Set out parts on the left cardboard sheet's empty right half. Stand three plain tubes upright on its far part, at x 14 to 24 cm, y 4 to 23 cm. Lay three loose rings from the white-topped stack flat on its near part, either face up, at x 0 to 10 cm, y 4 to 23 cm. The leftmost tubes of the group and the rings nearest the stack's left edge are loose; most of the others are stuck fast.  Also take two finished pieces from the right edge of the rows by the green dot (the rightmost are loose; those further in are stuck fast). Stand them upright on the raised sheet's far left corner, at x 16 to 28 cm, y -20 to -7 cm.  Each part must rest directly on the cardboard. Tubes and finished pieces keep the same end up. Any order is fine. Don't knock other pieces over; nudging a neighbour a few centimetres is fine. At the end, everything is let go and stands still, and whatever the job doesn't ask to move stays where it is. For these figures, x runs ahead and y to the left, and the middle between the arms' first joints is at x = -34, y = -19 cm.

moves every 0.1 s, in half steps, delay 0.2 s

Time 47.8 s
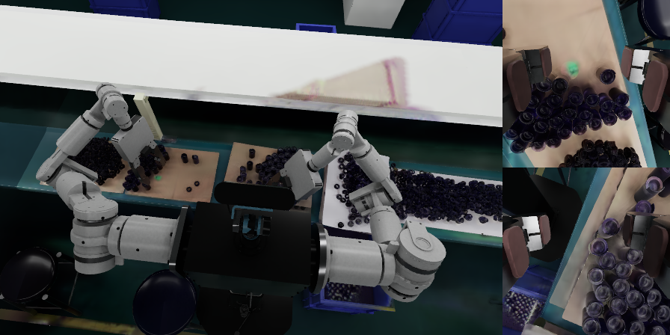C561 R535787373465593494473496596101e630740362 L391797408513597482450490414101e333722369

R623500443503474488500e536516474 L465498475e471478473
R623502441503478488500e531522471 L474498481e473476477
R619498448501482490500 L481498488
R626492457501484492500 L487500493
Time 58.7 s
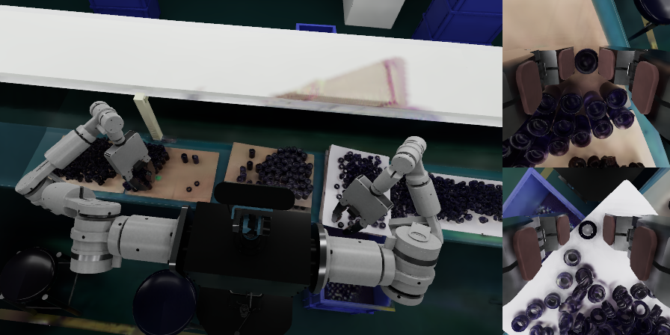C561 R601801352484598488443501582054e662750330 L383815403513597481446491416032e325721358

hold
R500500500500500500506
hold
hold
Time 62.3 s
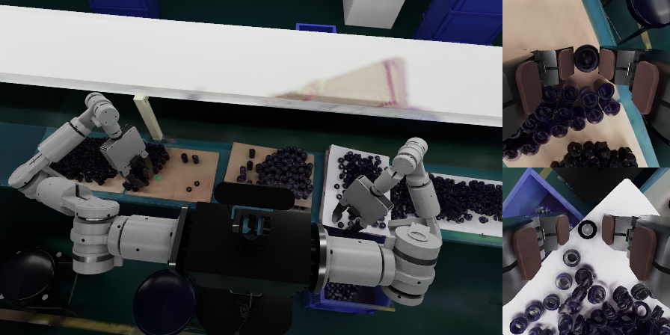C561 R601801352483598488444500583052e662751329 L383803404513597481447490416032e324714360

hold
R500500500500500500470 L517496506496500500500
R500500500500500500470 L533492513494500499500
R500504500 L577486526498494498500
R500506500 L606480535500486500500
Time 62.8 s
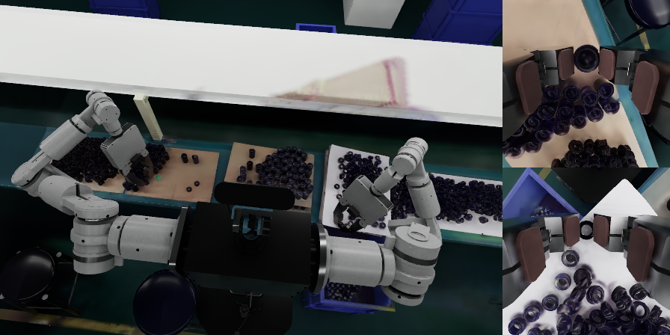C561 R600801353483598488444500583022e662751329 L385802404513597479447488416032e326714364

R500506500 L627478543502478500500
R500506500 L629480545504470502500
L631484545504462502500
L633484543504456500500
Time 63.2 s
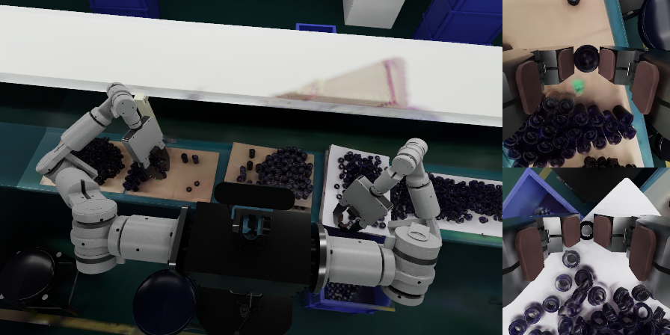C561 R601802352483598488444500583021e662752328 L410798412515597481463488408032e341719377

L633484543504452500500
L631484543502448500500
R500492500 L633484543502448500500
R500482500 L633484541504450500500
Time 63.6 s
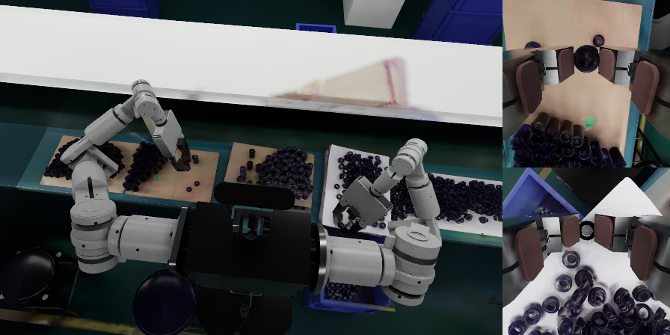C561 R601802352483598488444500583021e661751329 L437795422520597490501490401032e357721388

R500464500 L633482541504452500500e597498540
R500450500 L633484541502456500500
R500448504 L631484539502464500500
R498452504 L624484538502470500500
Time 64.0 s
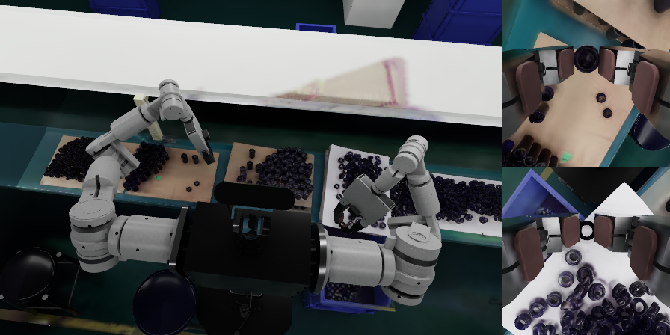C561 R601796352483598488444500583021e661749333 L464792431522598500538491408032e377721396

R498472504 L610484533502480500500e622504512
R500492502 L593484527500488500500e615506502
L570506517498492498500
L549526511
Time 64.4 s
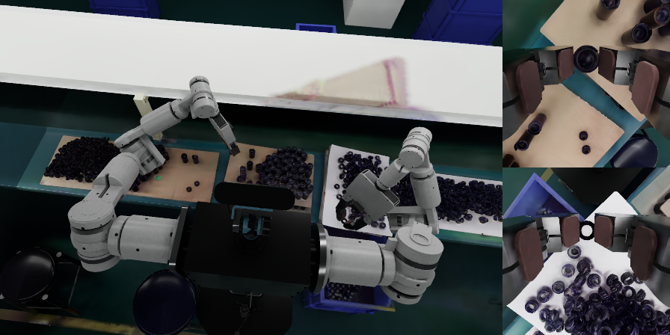C561 R600790353483598489444500583021e659746338 L485789438521598505552493415032e396720400

L521548506
L508562499e514552480
L500550498e514550480
L503532494
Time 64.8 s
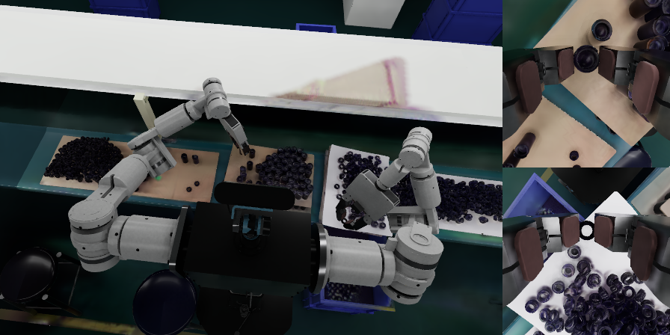C561 R600790353483598489444500583021e659746338 L493797441521598506554493416032e406724399

L500514498
L500504500
hold
hold
